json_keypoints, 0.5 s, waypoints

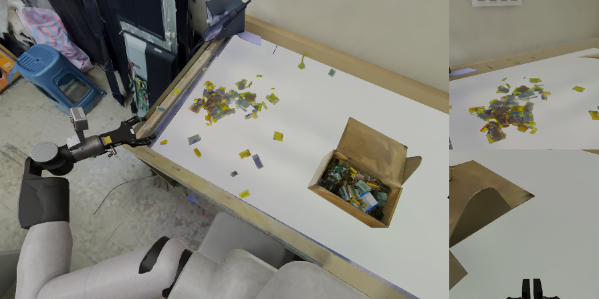R 531 -418 97, 57 59 -57, 63 -76 -17, 3. L 253 527 137, 83 -48 -27, -50 -87 0, 70. Camera 108 162 747, 31 17 -94, 49 -87 1
{"right": {"points": [463.1, -489.2, 165.6, 524.3, -409.5, 99.0, 538.4, -426.7, 95.2]}, "left": {"points": [153.2, 584.3, 169.5, 230.6, 487.5, 136.7, 275.8, 565.8, 136.8]}}

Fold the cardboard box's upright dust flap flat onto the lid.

{"right": {"points": [527.3, -411.1, 178.7, 580.7, -335.2, 101.9, 596.4, -349.3, 101.8]}}
